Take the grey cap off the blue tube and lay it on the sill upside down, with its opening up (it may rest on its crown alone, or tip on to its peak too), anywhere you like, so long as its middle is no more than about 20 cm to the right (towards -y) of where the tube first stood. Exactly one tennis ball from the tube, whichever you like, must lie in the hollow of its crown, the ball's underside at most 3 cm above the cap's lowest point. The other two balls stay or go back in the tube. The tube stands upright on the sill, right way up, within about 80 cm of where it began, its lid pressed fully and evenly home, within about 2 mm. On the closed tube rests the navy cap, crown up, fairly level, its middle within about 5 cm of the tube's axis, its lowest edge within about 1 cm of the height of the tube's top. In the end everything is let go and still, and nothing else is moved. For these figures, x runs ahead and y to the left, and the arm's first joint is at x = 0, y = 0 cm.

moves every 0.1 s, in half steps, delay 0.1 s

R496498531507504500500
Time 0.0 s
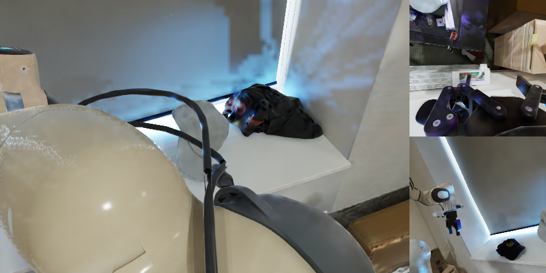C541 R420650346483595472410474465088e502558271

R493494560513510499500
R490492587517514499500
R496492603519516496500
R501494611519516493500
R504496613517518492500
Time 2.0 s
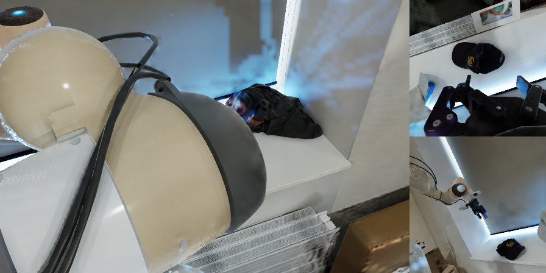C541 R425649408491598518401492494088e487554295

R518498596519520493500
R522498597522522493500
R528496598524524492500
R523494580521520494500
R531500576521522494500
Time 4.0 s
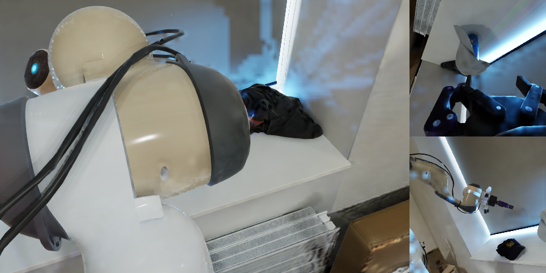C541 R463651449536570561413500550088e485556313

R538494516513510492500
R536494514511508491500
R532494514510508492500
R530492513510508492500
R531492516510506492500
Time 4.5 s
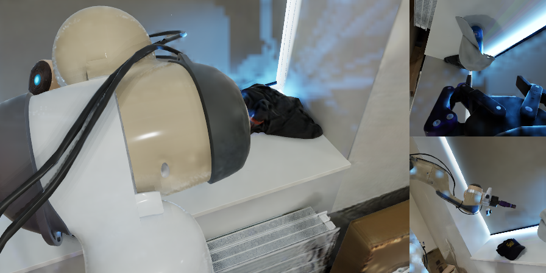C541 R467651451540565564415500553088e485556314

R527492513509506494500
R523494513508504496500
R518494509505504496500
R514494507505504496500
R513492506
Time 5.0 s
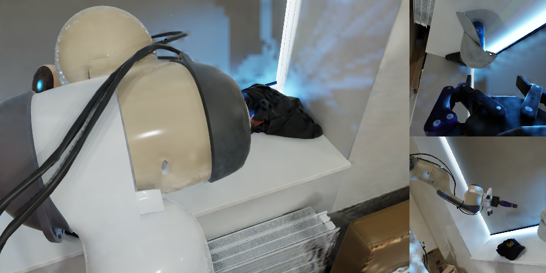C541 R469651451542563565416499554088e485556315

R513492506
R508494506
R506496506
R502496504
R499498504
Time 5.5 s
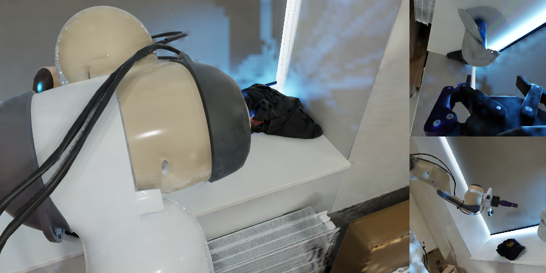C541 R471650452544561566417500556088e485556315

R499498504
hold
hold
hold
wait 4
R511514502489506491463
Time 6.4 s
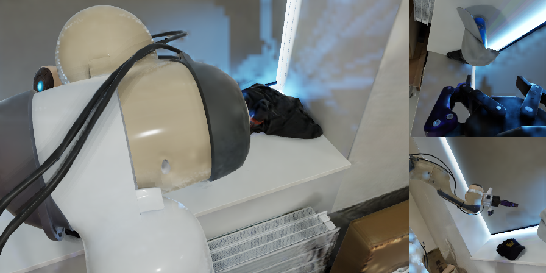C541 R471650452544561566417500556088e485556316

R523526506481514482463
R518548505471516478466
R506566502465518481475
R496576499462516482484
R492578497459516482493
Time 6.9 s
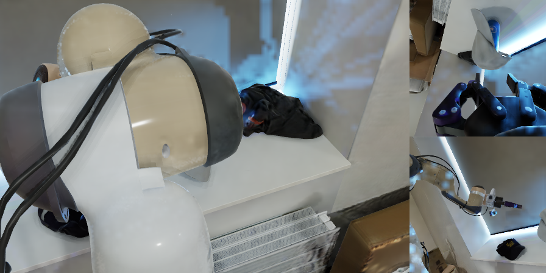C541 R476655453556562554423515562053e484559323

R491578496457516481500
R492576497457518481500
R492574497457518481500
R491574496457518481500
R489578495457518481500
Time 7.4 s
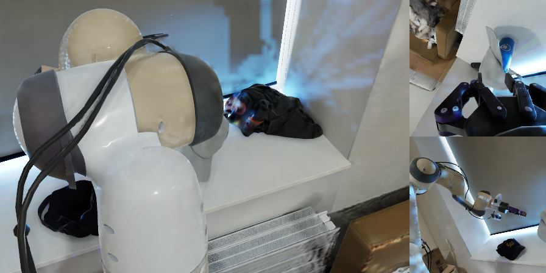C541 R477668452570563533434539565050e480567338

R488582497455520482500
R488584499456518480500
R491586503456516480500
R491586503462512484500
R492584502469508492500
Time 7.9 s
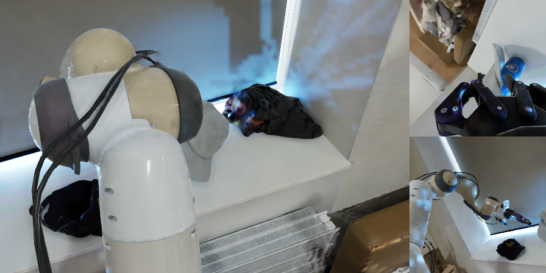C541 R478683451581558511448562559050e474580354

R512574501478504497500
R534560499486502500500
R547542498490502501500
R548532501493500503500
R539524502495498504500
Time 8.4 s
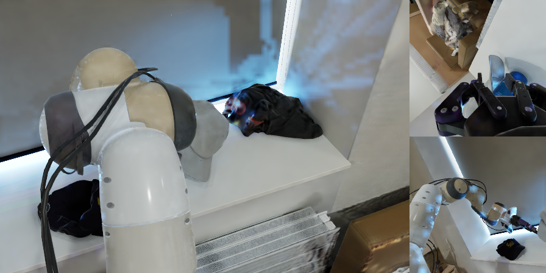C541 R484696451584554502454570555050e472591362

R532520502495498504500
R522514500495496504500
R516512498495494504500
R509506497495494504500
R508502496494494501500
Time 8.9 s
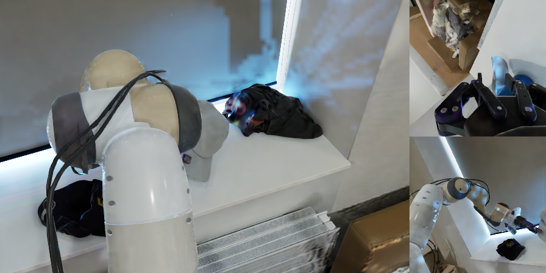C541 R490699451584554500455570555050e474592363

R505502496496494502460
R502502497496494502460
R501502496496494502460
R501502496496494502463
R501502496496494502472
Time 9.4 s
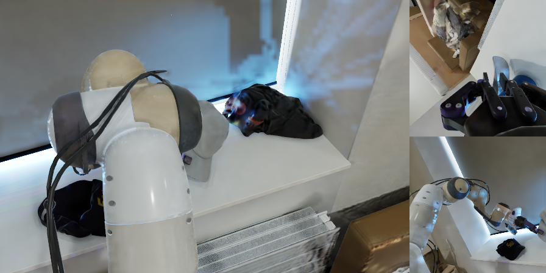C541 R491699451584554500455570555024e474592363

R499500497496494502481
R499496497499496502490
R498494496499498502494
R498494496499498502494
R498494496500500500494
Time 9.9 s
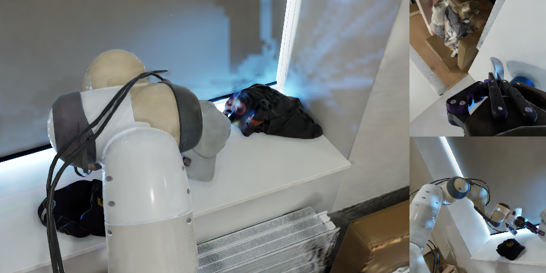C541 R491700451584555501453571553006e474591363

R498494496
R498496496
R498496499
hold
R506484494499504502494
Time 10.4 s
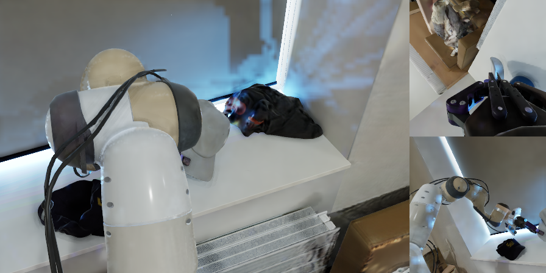C541 R491699451584555501453571552006e474590362

R510472492
R519448493
R528430497
R538408497
R544394496
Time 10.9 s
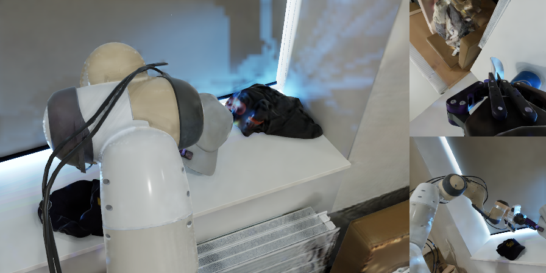C541 R493692452583555501453570553006e475586359

R552378491
R555366486
R557356476
R555352467
R548352453
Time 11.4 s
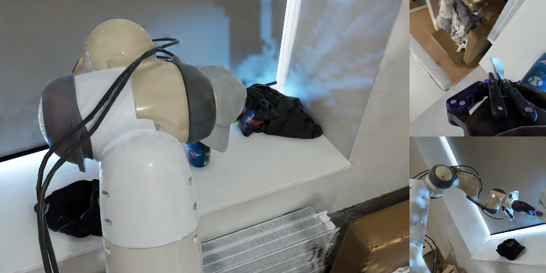C541 R503666452583556502452570553006e480574348

R541354443
R532356435
R528358430497500498494
R519402446
R514444461
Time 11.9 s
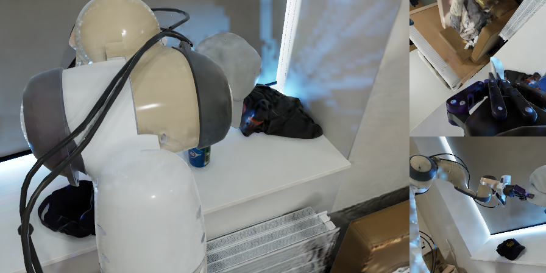C541 R509639444583556502452570553006e483564335

R508482477
R506502487
R506506494
R504504498
hold
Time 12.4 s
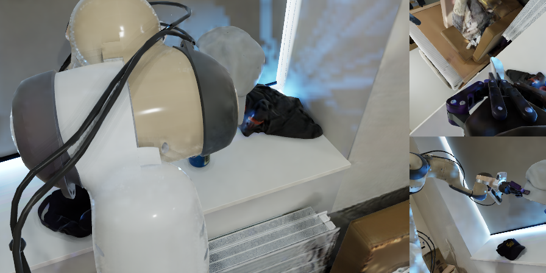C541 R509636441583556502452570552006e484561330

hold
R497500505
R496500507
R497498508
R499498509
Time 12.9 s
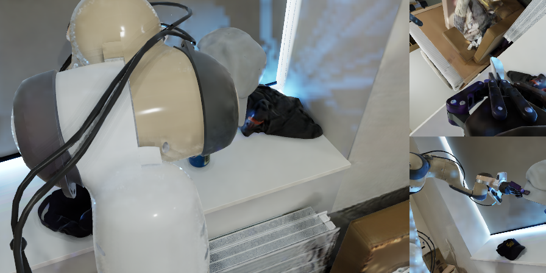C541 R510637440583555501453571552006e484561330

R500498507
R501498506
R499498504
hold
hold
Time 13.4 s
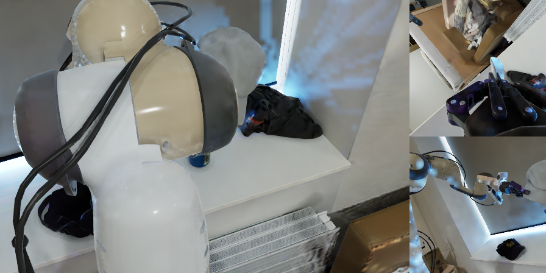C541 R510637441583555500453571552006e484562331

hold
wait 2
R477498494497488508494
R455496489492478516494
R429498477488470526494
R416500463485466533494
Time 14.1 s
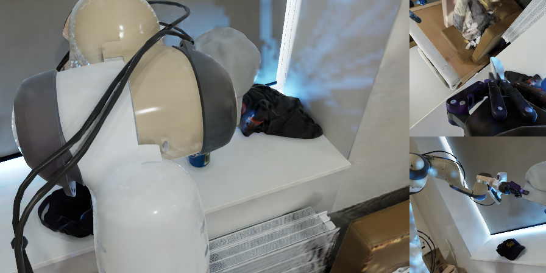C541 R505637442581559503447571546006e483561329

R415502451484464535494
R415504443483464537494
R416506442483464537494
R416508442483464537494
R418510443483466537494
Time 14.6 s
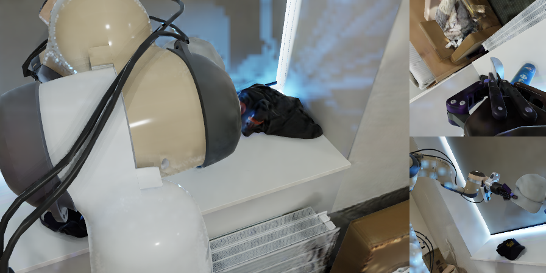C541 R489636436567574508427563525006e484558320

R417514445483466537494
R417516447483468537494
R417520452486468536494
R416522456486468536494
R415526458486468536494
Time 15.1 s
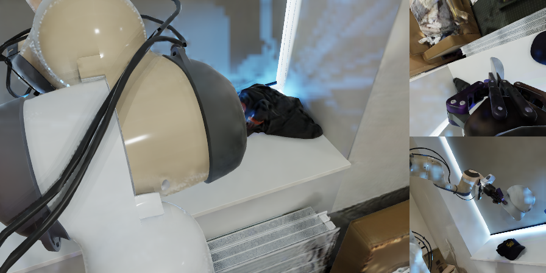C541 R473639428548588507412548501006e484556313

R413524464484468538494
R410524469486468539494
R410528473486468539494
R411532474487470537494
R439526483493480529494
